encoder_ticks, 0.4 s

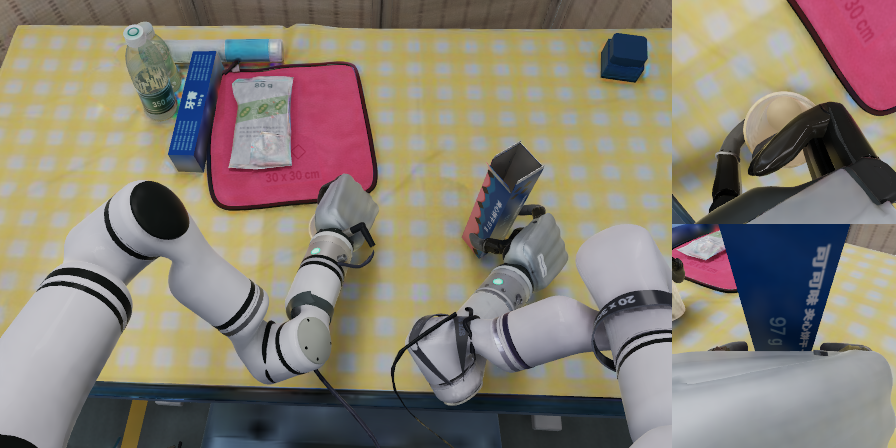R joints 60 -113 13 -87 9 109 10, 409 -209 74, 72 49 -50, 57 -82 1, 73, tips -17 84 133, -25 145 137, -30 87 92, -42 91 72, -59 88 68. L joints -82 -114 -10 -87 5 82 87, 396 38 61, 7 18 -98, 88 -47 -2, 66, tips 8 82 130, 24 137 140, 32 81 94, 39 80 74, 53 87 60. Camera 11 -10 869, 44 5 -90, 5 -100 -3
2728,764,2193,1055,2149,3287,2164,73,-17,84,133,-25,145,137,-30,87,92,-42,91,72,-59,88,68,1114,753,1932,1062,2106,2984,3041,66,8,82,130,24,137,140,32,81,94,39,80,74,53,87,60

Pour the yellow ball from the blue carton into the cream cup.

2729,762,2194,1060,2150,3284,2163,42,-14,96,123,-25,131,136,-30,87,92,-42,91,72,-59,88,68,1097,758,1940,1059,2090,2982,3035,92,10,74,135,23,146,140,32,81,94,39,80,74,53,87,60
